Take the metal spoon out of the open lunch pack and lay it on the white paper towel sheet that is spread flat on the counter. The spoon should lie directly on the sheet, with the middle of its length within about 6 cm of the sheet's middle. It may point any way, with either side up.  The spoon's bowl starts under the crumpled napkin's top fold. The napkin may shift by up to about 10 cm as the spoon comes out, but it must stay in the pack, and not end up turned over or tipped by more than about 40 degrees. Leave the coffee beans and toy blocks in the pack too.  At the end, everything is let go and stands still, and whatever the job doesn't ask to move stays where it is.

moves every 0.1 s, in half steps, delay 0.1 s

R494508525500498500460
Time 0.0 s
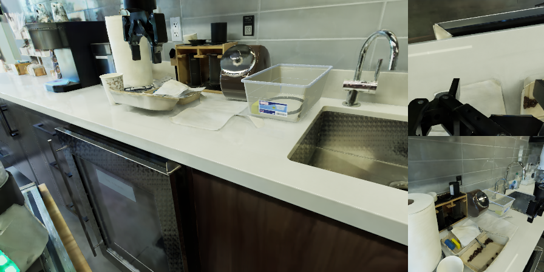C526 R464521398495600500429496571088e396421308

R489516551500496498460
R483522576500496498462
R479526596500496498472
R477526606500496500481
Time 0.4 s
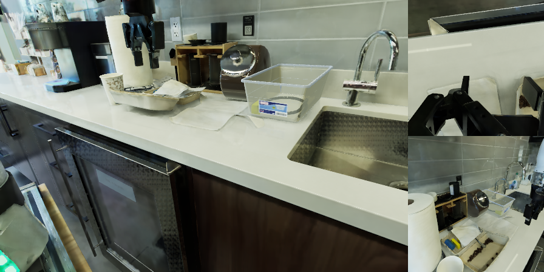C526 R463523403497600500428497569062e398421310

R486516585500498502491
R488516585500498502500
R490516589500496500500
R486520599
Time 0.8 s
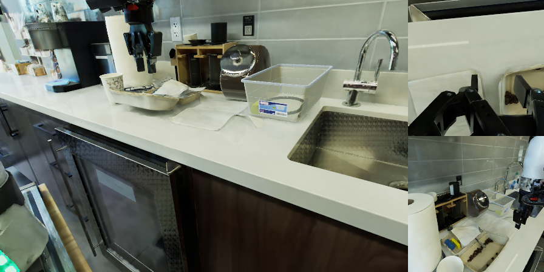C526 R460527414497600500425498567048e404420318

R488516583500496498500
R488520585
R492522588498496498500
R490524598
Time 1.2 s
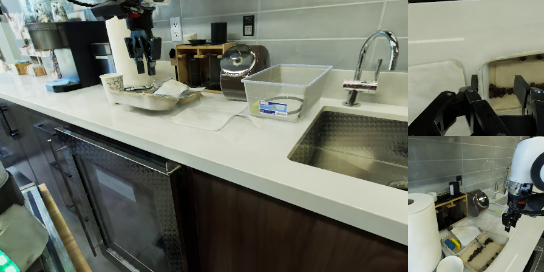C526 R457531425497600501424497565048e409420326

R493520582
R492524586498498498500
R494524586
R492524586501498496500
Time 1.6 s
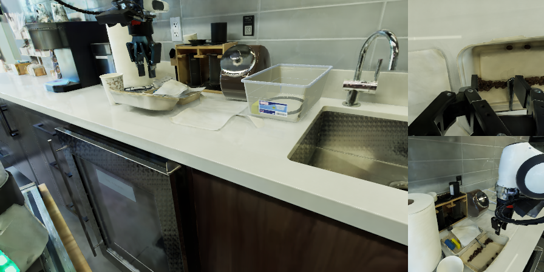C526 R454534436497600501422498563048e414422334

R493522582
R498514560
R499512552
R502508547
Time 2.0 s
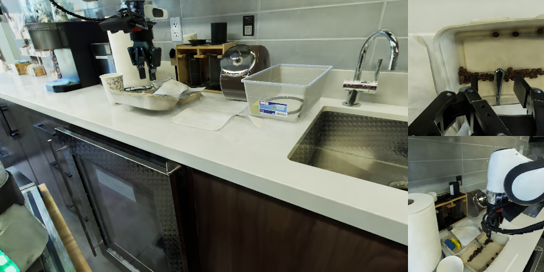C526 R452538445498600501421498562048e419424341

R500506544
R500506542
R499506538499500496500
R501504536
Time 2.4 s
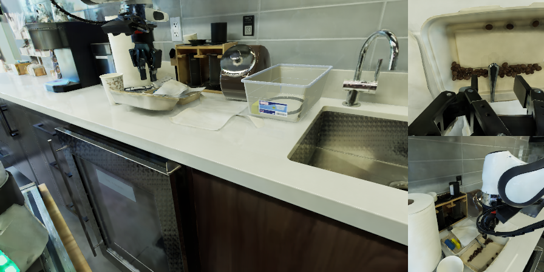C526 R452540449498600501421498562048e421425345

R499504534
R499504534
R502502531
R503500525
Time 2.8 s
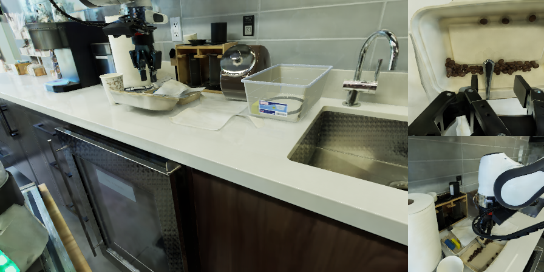C526 R451541452499600501421498561048e422426347

R503498519
R504496515
R504496513
R503496510
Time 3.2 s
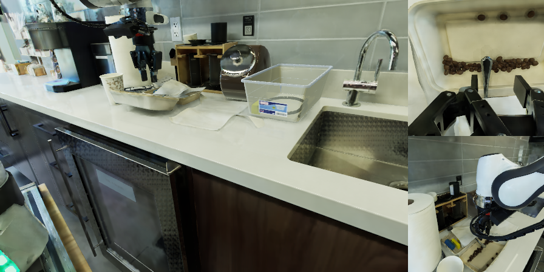C526 R451541454499600501421499562048e423427349

R501498506
hold
hold
R499500496
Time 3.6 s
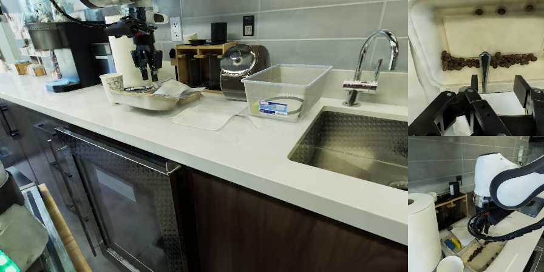C526 R451541456500600501421499562048e423427349

R499498496
R499498496
hold
hold
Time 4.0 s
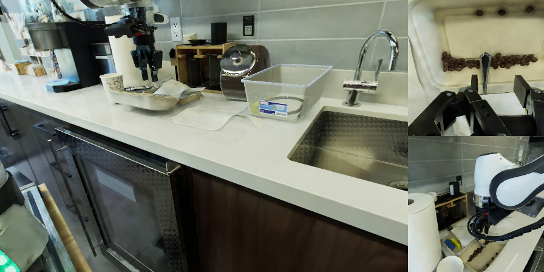C526 R451541455500600501422499562048e424427350

hold
R502528498502498500500
R506554497
R506556497502496500500
R508566497
R508564497
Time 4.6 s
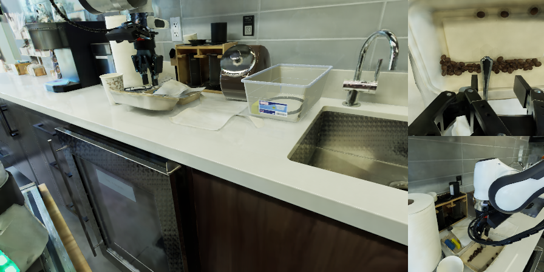C526 R451546455499600499421500561048e425429352

R510558497
R510548497
R508540497
R508534497
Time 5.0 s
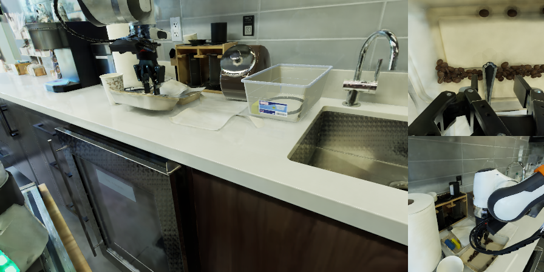C526 R452554455499600499420500560048e427431355

R506530497
R506528497
R506526497
R505526497
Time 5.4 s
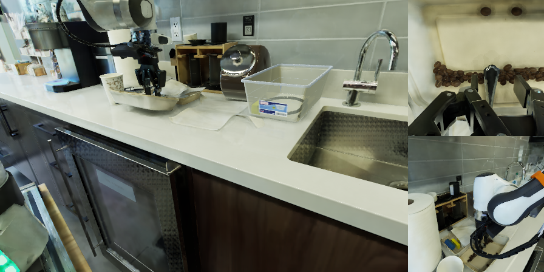C526 R452557455499600499420500560048e429432356

R505526497
R505520497
R505514497
R505510497
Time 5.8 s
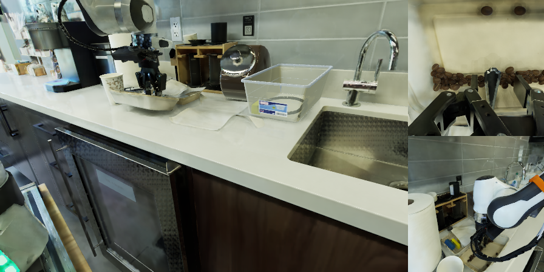C526 R452560455498600499420500560048e429433357

R505506497
R505506495
R503502494
R501498494
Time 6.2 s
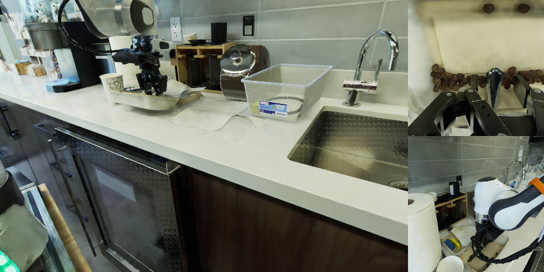C526 R453561455499600501420499561048e429433357

R499496496
R499494496
R501494496
R500494498
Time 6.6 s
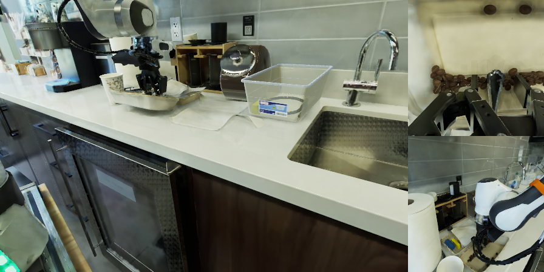C526 R452561455499600501420499561048e429433357

R500496498
hold
hold
hold
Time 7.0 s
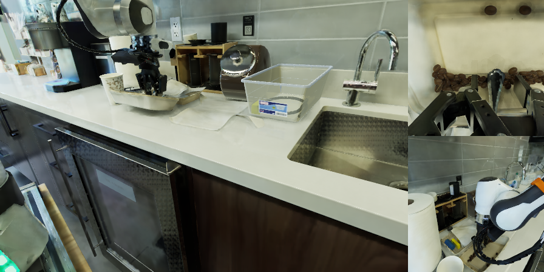C526 R453561454500600501420499561048e429432357

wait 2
R500500500498498500460
R500500500498498500460
R500500500498498500460
R500500500500500500464
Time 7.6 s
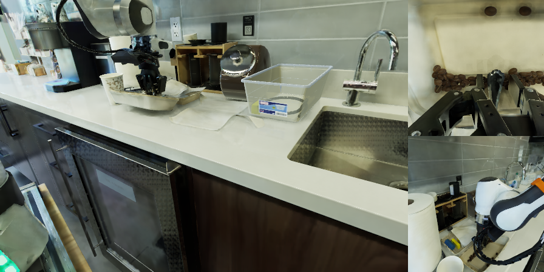C526 R452561454500600501420499560032e429432357

R502500500500500502474
R502500500500500502482
R502500500500500502482
R500500500500500502482
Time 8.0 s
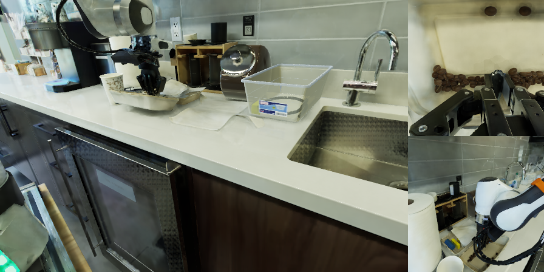C526 R452561454500600501420499560018e429432357

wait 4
R495490493495500503490
R490480486493500507490
R483468479484500512490
R477460475479498517490
R473448474475498521490
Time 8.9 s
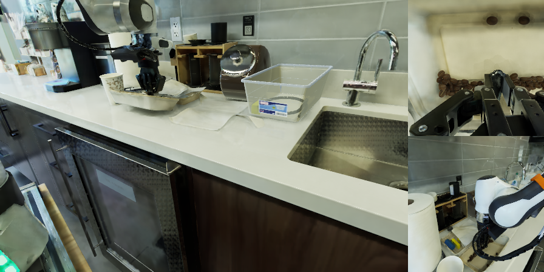C526 R451559451497600495421500561018e428432356

R469440475474498525490
R467434473470500528490
R467430473468500530490
R464430469463500531490
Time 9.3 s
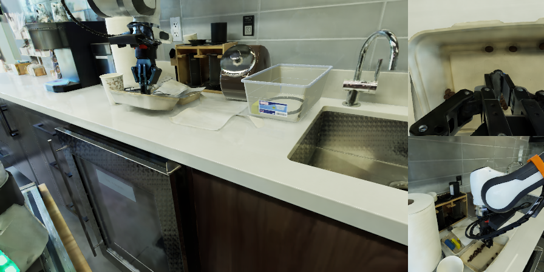C526 R447550445485597479420501561018e428432356

R462434470463500533490
R461452472476500525490
R467468479490500515490
R470480482499500506490
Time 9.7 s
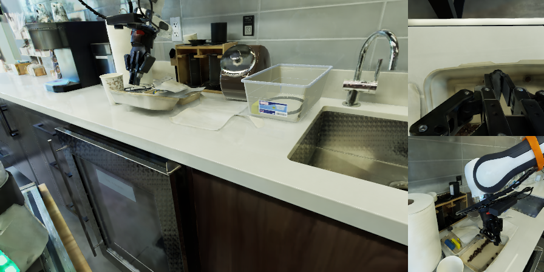C526 R441539437473589463420500560018e429432357

R472480480
R477482477
R476476468516500490490
R475472462529502480490
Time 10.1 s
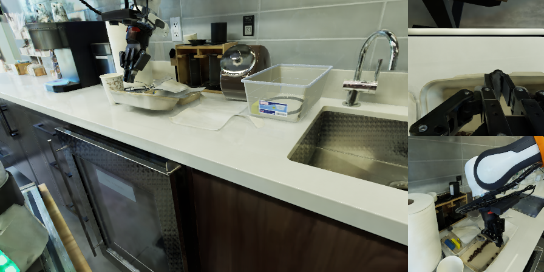C526 R438536436471588462420499560018e427430354

R480478467527502482490
R486486470520502485490
R495496479514502490490
R501508492509502495490
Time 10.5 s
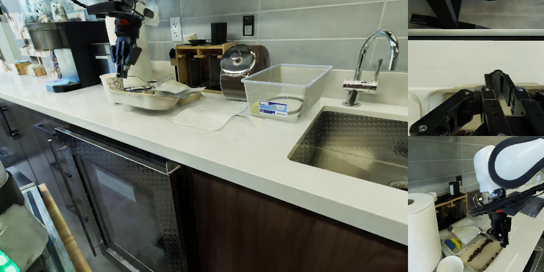C526 R434532432477593470420500560018e421425345

R502514498506502497490
R503514505506502499490
R501510504
hold
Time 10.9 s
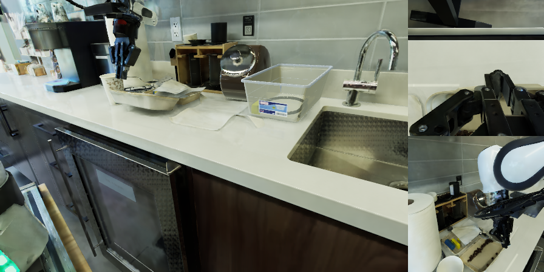C526 R435533431478594472420499560018e419424343

hold
R498494500
R500494500
hold
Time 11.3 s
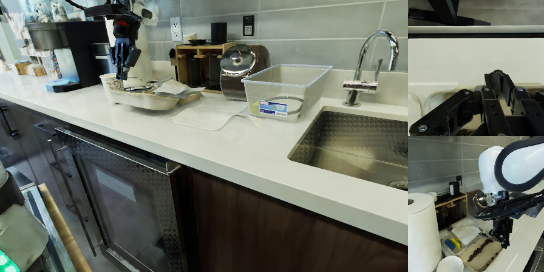C526 R435534431479594474420499560018e419424343

hold
hold
hold
hold
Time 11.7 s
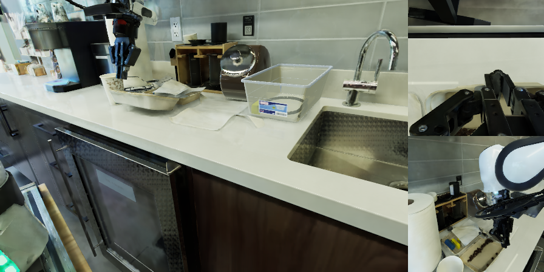C526 R435533431479594474420499560018e419424342

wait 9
R525506497505500497490
R549510495509500493490
R576514490514500488490
R597516487518500484490
R605514482519498480490
R606512478519498478490
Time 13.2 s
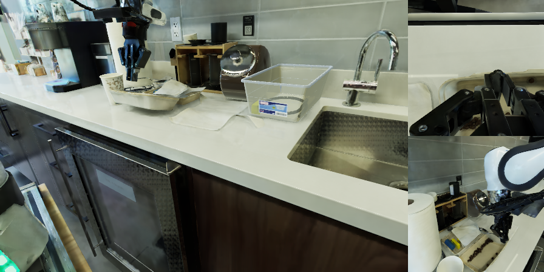C526 R445535431481596480421497561018e420424341

R602512478519498478490
R600512480521498479490
R573506482515496482490
R573512482515496482490
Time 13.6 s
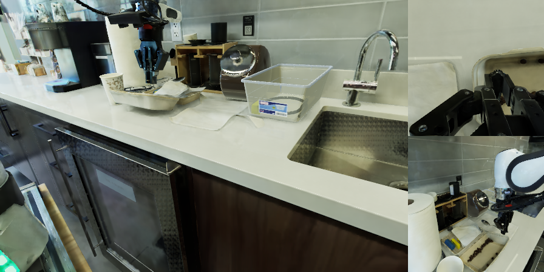C526 R459538429488599490421496561018e420423338

R577516484517496480490
R589522484519498478490
R569516483515498482490
R567526483508498487490
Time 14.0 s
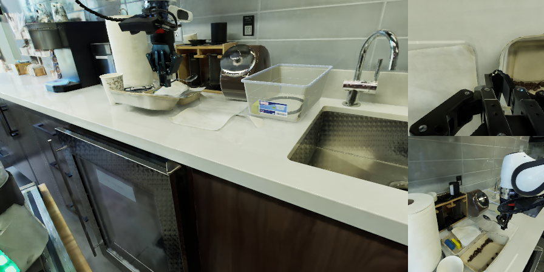C526 R472541427495600499421497561018e421423337

R567534485503496490490
R572544488501496492490
R578560493501496494490
R577572497
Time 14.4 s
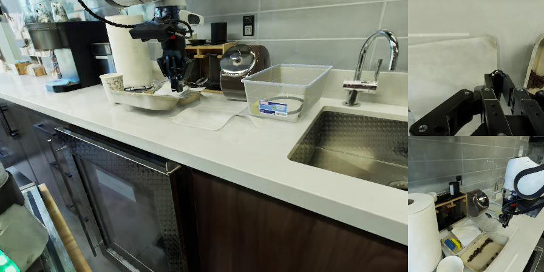C526 R479545425498600501421497561018e423423337

R573572500
R553550507
R547544513
R540536516501496496490
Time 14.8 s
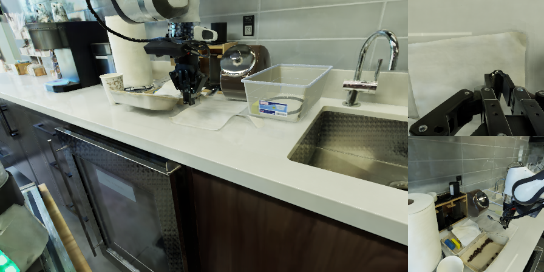C526 R487554422497600501421497561018e429426341

R539536513501496496490
R535530513499496496490
R529530512499496494490
R524526513499496494490
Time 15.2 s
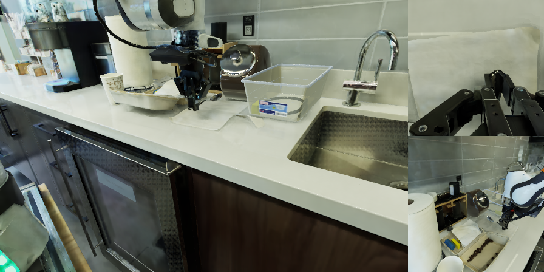C526 R490559422497600501421497561018e433427344

R520526513501496494490
R521524511
R521524511
R519524509
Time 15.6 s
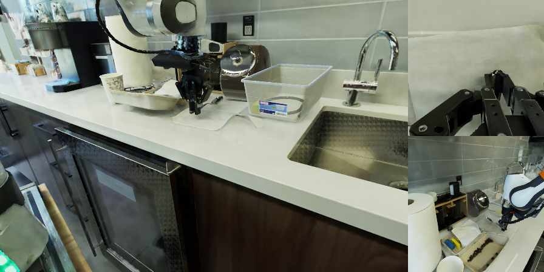C526 R491562423498600501421497561018e434429345

R519520509
R517514508
R517510508
R517506510
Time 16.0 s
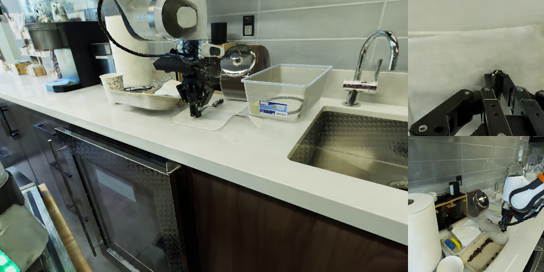C526 R491564423497600501421497561018e436429346

R517504510
R517504510
R513504508
R509504507
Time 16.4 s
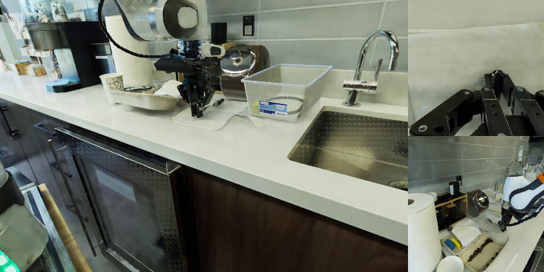C526 R493565423499600501420498560018e436430346

R503504506
R499502504
hold
hold
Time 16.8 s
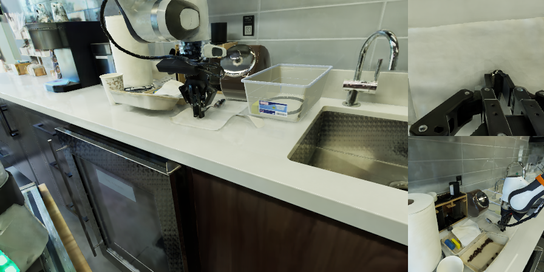C526 R494565424500600501419499559018e437430347

hold
hold
hold
hold
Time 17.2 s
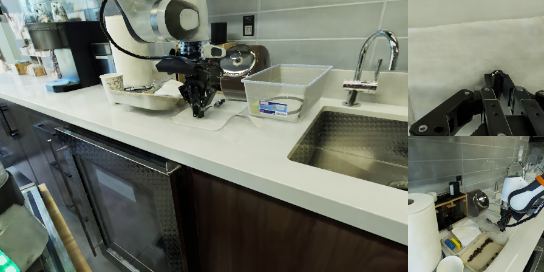C526 R493565424500600501420499560018e437430347

hold
R500498498500500500530
R500498498500500500530
R500498498500500500530
